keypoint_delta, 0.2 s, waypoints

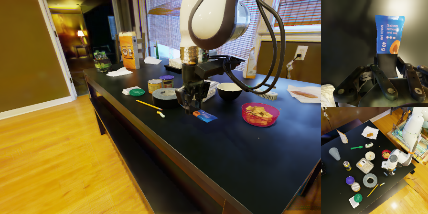R 102 264 494, 2 100 -1, -84 1 -54, 44. Camera 324, -3 45 89, 100 6 0

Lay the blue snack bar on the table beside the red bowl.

R542490469463500480529500524
